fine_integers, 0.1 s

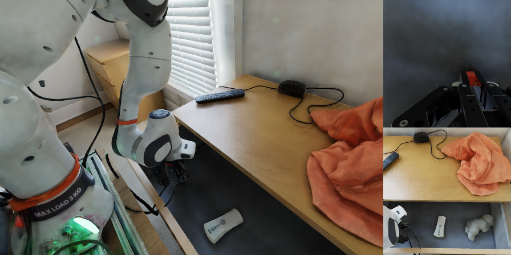R 293 77 -215, -1 1 -100, 3 100 1, 14. Camera 123 -396 432, 40 68 -61, 79 -60 -16
29293,7658,-21549,-392,-31340,-123,1383

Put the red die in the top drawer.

29359,7598,-21690,-444,-31372,-62,27
